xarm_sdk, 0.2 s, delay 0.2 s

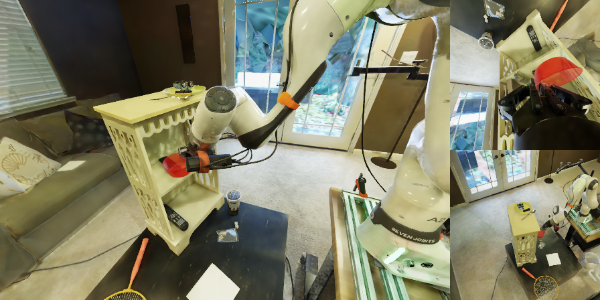R 652 53 544, 55 -30 -78, 66 73 18, 6. Camera 295 474 902, 39 -76 -52, -90 -44 -4
arm.set_servo_cartesian([651.8, 52.6, 543.5, 167.0, 36.8, 129.9])
arm.set_gripper_position(63)

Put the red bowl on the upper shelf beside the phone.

arm.set_servo_cartesian([710.9, 50.4, 498.3, 165.0, 36.5, 129.2])
arm.set_gripper_position(1)
